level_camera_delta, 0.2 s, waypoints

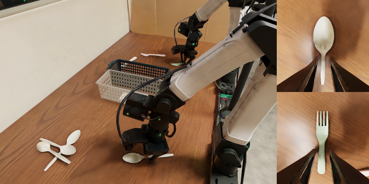R 273 526 996, -17 99 -3, -17 0 98, 35. L 34 526 363, -17 99 -2, -14 0 99, 30. Camera 540, 0 60 80, 100 0 0

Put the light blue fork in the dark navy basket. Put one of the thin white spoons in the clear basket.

R499503499500501499465 L502503500500501499470
